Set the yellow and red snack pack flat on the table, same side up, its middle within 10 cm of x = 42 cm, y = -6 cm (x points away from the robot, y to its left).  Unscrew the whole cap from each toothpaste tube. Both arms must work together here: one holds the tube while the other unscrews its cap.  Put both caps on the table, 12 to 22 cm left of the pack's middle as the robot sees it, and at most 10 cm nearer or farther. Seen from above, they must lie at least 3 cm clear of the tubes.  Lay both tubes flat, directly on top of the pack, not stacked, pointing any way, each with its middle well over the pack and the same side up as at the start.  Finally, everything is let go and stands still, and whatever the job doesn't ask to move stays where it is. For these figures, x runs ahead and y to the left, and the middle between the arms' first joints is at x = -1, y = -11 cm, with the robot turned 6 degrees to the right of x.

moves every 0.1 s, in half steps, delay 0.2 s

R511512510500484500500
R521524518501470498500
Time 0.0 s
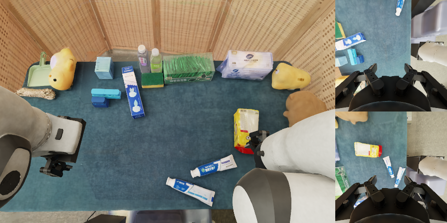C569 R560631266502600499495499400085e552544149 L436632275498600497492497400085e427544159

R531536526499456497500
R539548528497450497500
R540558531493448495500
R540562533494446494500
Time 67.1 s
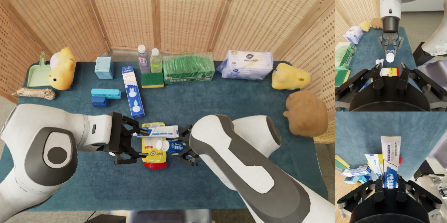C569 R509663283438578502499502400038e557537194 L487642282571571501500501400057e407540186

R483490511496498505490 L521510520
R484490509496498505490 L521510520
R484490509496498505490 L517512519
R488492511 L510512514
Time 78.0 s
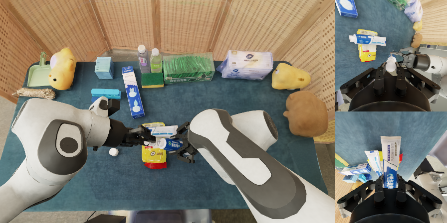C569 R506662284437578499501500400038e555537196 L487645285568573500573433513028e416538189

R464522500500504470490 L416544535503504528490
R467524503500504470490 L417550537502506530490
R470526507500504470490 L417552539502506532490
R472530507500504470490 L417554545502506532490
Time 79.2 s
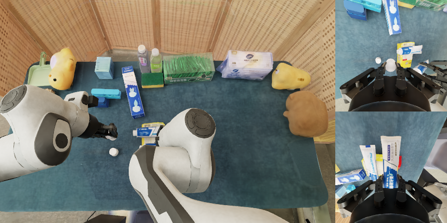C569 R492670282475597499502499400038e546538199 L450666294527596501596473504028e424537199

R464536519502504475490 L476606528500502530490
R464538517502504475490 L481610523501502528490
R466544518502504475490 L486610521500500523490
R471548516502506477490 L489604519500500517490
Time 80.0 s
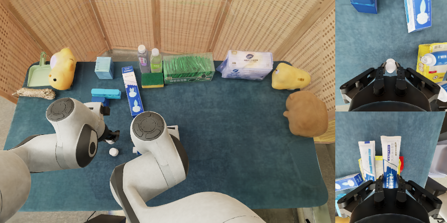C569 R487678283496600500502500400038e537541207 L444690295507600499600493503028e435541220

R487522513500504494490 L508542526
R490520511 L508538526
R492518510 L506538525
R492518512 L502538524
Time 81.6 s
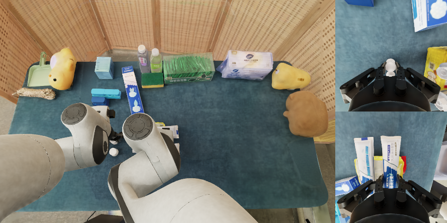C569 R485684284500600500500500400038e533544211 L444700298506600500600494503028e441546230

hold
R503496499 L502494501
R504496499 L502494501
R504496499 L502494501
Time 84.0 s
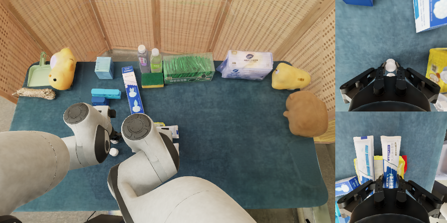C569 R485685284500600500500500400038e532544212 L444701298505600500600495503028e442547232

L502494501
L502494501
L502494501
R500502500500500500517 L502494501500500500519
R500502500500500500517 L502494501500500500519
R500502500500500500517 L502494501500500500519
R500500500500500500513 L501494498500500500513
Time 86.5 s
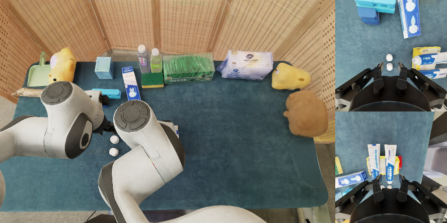C569 R486658284500600500502500400055e544538199 L446668300506600499600494503047e428538207

R494486506 L487474506
R494500506 L484494505
R494504506 L484498505502498505500
R492504506 L484498505502498505500
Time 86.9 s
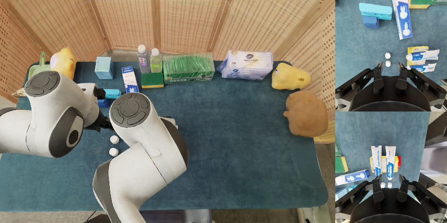C569 R486654284499600500501500400055e547537196 L446663300508600499600492503047e424537202

R491504507 L487498506
R491504507 L492498504
R493504508 L499498504
R494504506 L503498503
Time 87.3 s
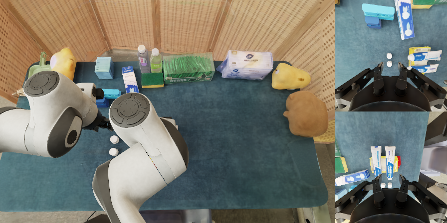C569 R486654284500600500500500400055e546538196 L444663300506600500600494503047e424537202

R496504505 L503498503
R497502503
hold
hold
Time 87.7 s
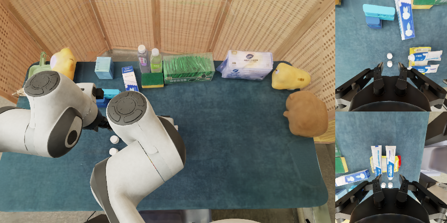C569 R485655285500600500500500400055e546538197 L444663300505600500600495503047e424537202

hold
hold
hold
hold
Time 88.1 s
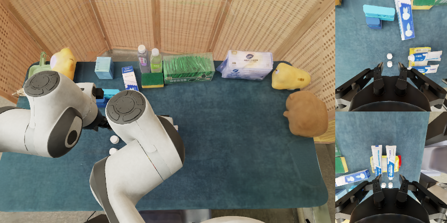C569 R485655285500600500500500400055e545538198 L444663301505600500600495503047e424537202

hold
hold
hold
hold
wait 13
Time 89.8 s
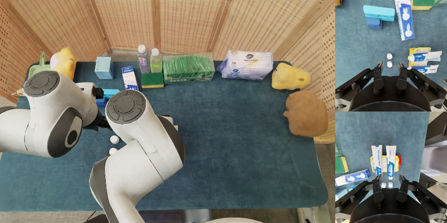C569 R485654285500600500500500400055e545538197 L444663301505600501600495503047e424537202

done
